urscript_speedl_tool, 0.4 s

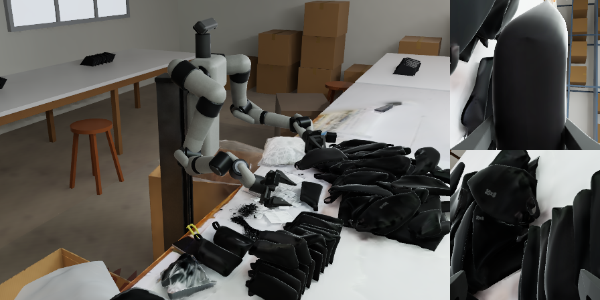R 215 674 1426, 95 32 -1, -25 73 -64, 68. L 391 668 1798, 32 25 -91, 1 -97 -25, 37. Base. Camera 861, 0 34 94, 100 0 0

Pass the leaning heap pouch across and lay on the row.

speedl(in_tool([-0.061, -0.034, 0.006, 0.18, -0.06, 0.26]), a=5) # right
rq_move(58) # right
speedl(in_tool([-0.031, 0.023, 0.107, -0.06, -0.06, -0.05]), a=5) # left
rq_move(255) # left
set_base([0.000, 0.000, 0.000])
